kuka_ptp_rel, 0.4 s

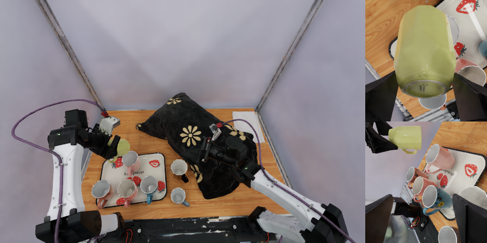R joints 36 67 47 11 -24 47, 254 -10 274, 49 86 -14, 49 -40 -77, 79. L joints 15 81 93 -77 22 43, 287 338 260, 46 -26 -85, -54 -84 -4, 72. Camera -66 33 891, 62 -3 -79, -4 -100 1

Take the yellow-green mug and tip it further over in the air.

R: PTP_REL {A1 -1.95, A2 2.39, A3 -1.67, A4 4.87, A5 -2.42, A6 26.18}
R: GRIP(79.9)
L: PTP_REL {A1 -7.23, A2 -10.13, A3 -9.55, A4 11.11, A5 -0.15, A6 -10.34}
L: GRIP(30.4)
